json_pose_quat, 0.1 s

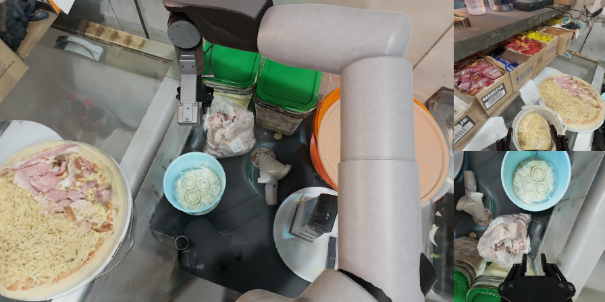R 473 -303 208, -7 7 -100, 71 71 0, 25. L 365 421 451, 74 -33 -59, -40 -92 1, 70. Camera 123 -92 885, 29 -25 -92, -67 -74 0
{"right": {"position": [0.473, -0.303, 0.208], "rotation": [0.046, -0.381, -0.923, -0.018], "gripper": 0.025}, "left": {"position": [0.365, 0.421, 0.451], "rotation": [0.096, 0.872, -0.180, 0.445], "gripper": 0.070}}

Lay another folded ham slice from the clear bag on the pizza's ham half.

{"right": {"position": [0.462, -0.336, 0.180], "rotation": [0.049, -0.384, -0.922, -0.020]}}
